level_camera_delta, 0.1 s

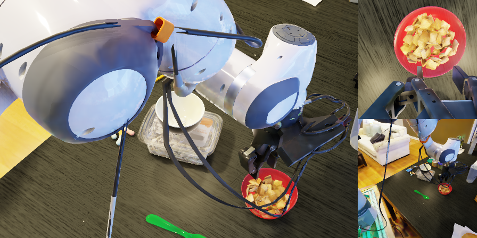R 177 758 577, -1 100 0, -81 0 -59, 45. Camera 862, 0 73 69, 100 0 0

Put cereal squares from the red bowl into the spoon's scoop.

R500517501500500500499
